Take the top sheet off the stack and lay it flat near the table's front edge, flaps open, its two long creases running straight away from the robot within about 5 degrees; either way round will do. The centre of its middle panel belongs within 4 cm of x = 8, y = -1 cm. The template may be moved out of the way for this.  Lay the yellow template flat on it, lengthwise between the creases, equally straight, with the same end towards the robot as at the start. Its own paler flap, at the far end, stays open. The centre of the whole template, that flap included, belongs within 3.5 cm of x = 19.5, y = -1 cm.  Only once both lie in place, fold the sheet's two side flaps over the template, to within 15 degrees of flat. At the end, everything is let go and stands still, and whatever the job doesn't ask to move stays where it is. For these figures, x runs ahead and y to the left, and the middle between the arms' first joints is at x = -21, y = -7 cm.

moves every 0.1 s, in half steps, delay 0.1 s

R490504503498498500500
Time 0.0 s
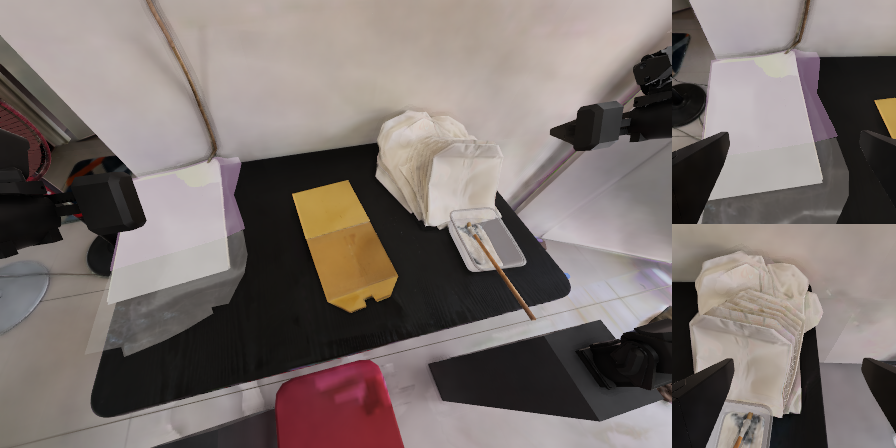C557 R610563348482566573598502522087 L423564304486566574598498520086

R464514510494490498500
R429528518490480497500
R391542522486470495500
R359558516481462491500
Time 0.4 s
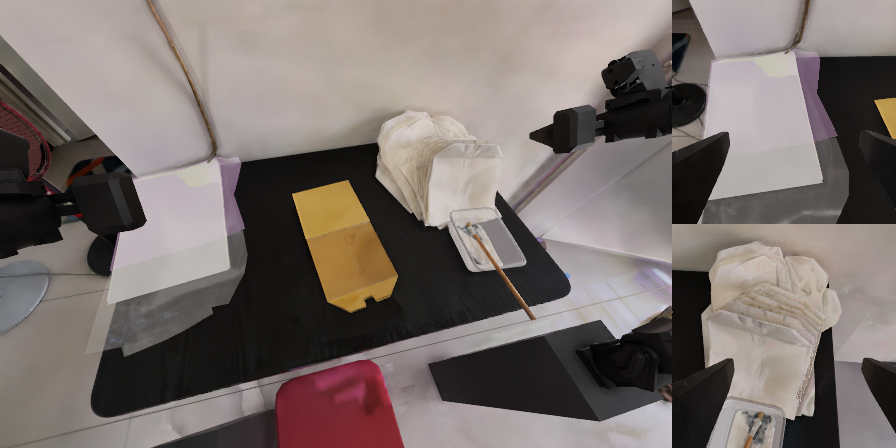C557 R594570351474572564593501537087 L423564304486566574598498519086

R332574503479456489500
R315590484479454487500
R306602458479452485500
R306614434481450481500
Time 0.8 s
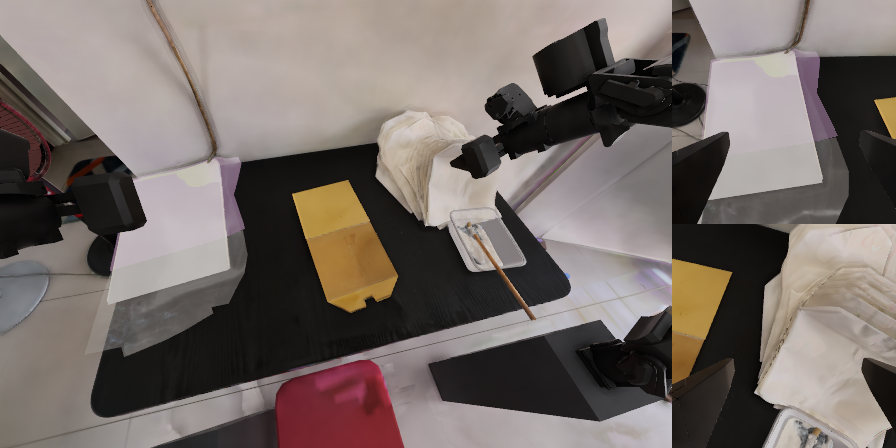C557 R562587348464582544579501562087 L423564304486566574598498519086

R317618414483452481500
R338618396485456481500
R364610391487460483500
R396594397489466485500
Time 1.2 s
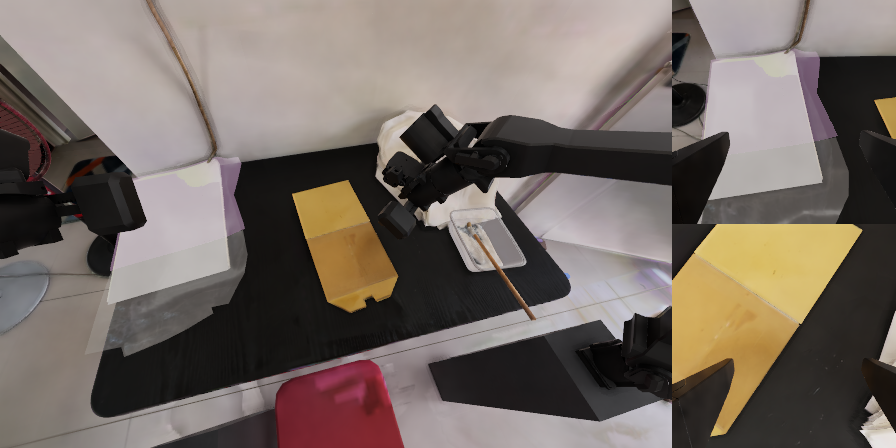C557 R526613325466592521553500585087 L423564304487566574598498519086

R428572418493474488500
R459544450498484492500
R483516481498494498500
R496502498
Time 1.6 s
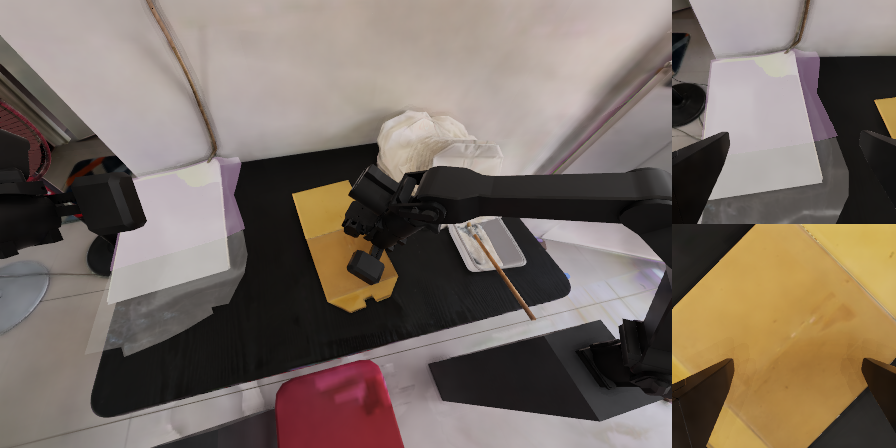C557 R519621317468594516545500589087 L423564304487566574598498519086

hold
hold
hold
hold
R500504498500500500460
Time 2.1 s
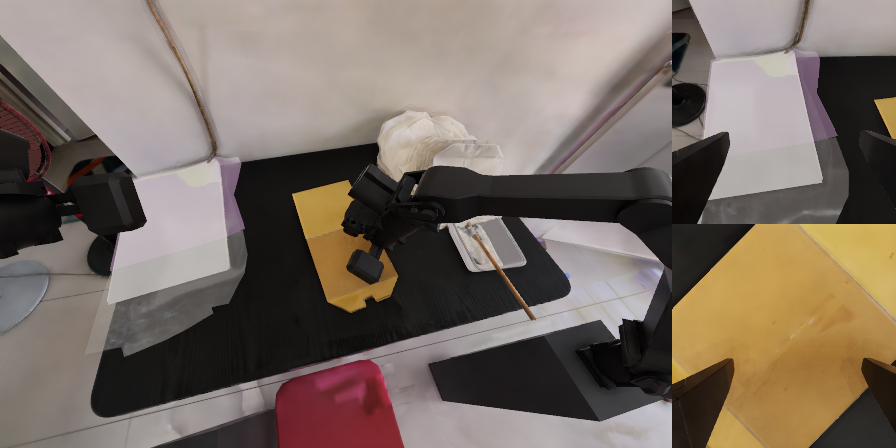C557 R519621317468593515545501589079 L423564304487566574598498519086

R500508500502500500460
R500508500502500500460
R500508502500500500460
R500510502500500500472
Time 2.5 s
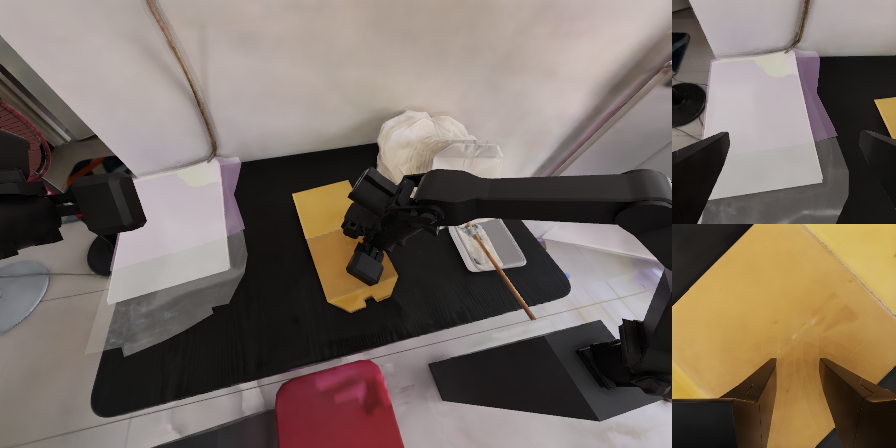C557 R519622317468593516545500589016 L423564304487566574598498519086

R500508498500500500485
R500508500
R500508500
R500510500
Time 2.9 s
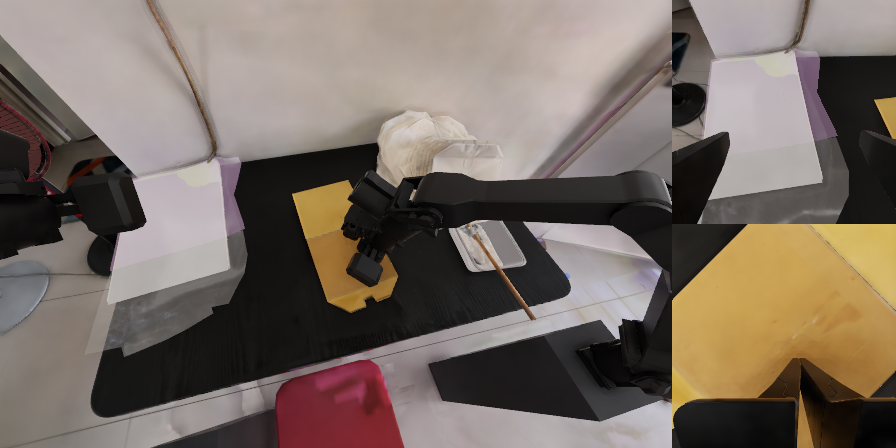C557 R519624317468593516545500589000 L423564304486566574598498520086

R500510502
R500510500
R502510500
R500508500
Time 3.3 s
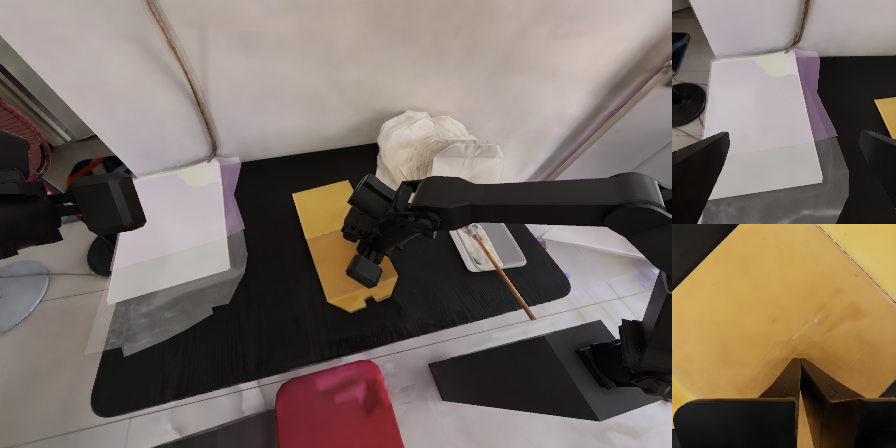C557 R519625317468593516545500589000 L423564304486566574598498520086

R500508500
R500508500
R500508500
R502510500
